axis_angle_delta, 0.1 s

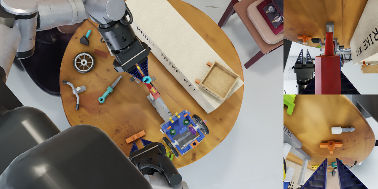R 183 0 75, 12 46 -88, -96 28 1, 23. L 333 137 167, -7 -66 -74, 99 -10 0, 13. Camera 166 -33 1312, 11 12 -99, 74 -67 0

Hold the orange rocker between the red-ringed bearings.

right position: 0.0 0.2 -0.3; rotation: -0.58 -0.32 0.75 1.2; gripper: 2.3
left rotation: -0.20 -0.48 0.86 0.1; gripper: 0.0
